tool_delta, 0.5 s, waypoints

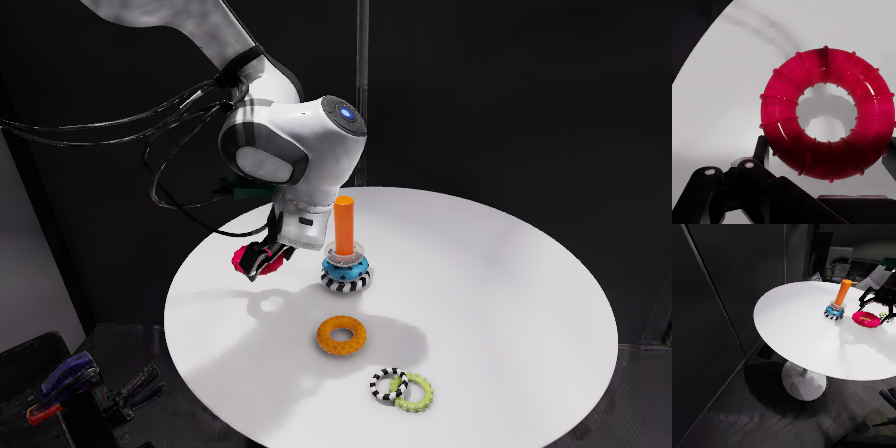R -131 428 620, -41 86 30, 62 3 78, 84. Camera 537, -1 48 88, 100 2 0

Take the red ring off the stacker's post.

R466475576496499498480
